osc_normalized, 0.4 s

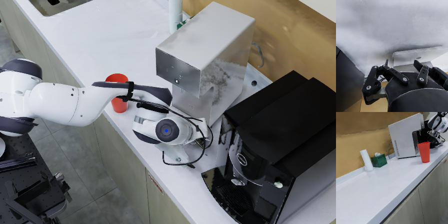R 671 -448 26, 58 29 -76, -28 95 16, 84. Camera 79 -1126 1193, 37 53 -76, 82 -57 0

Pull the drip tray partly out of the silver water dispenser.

[-0.008, 0.051, -0.012, -0.002, 0.003, 0.023, -0.99]
